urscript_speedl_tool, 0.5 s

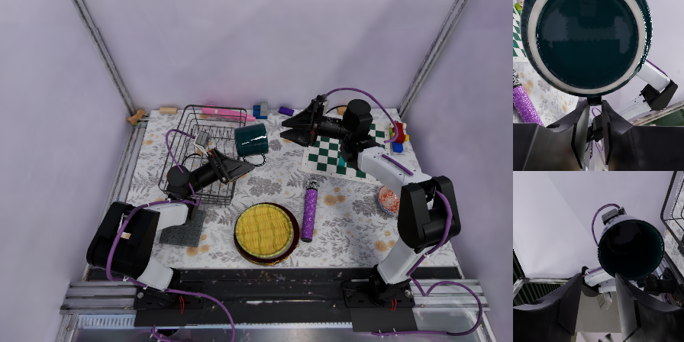R 79 588 551, -97 -3 25, -3 100 -2, 40. L -23 659 476, 87 -22 45, 1 -88 -47, 13. Camera 917, 0 82 57, 100 0 0

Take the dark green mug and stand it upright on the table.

speedl(in_tool([0.000, -0.004, 0.015, -0.03, -0.01, -0.01]), a=5) # right
rq_move(135) # right
speedl(in_tool([0.001, 0.001, 0.002, 0.00, 0.01, -0.01]), a=5) # left
rq_move(255) # left
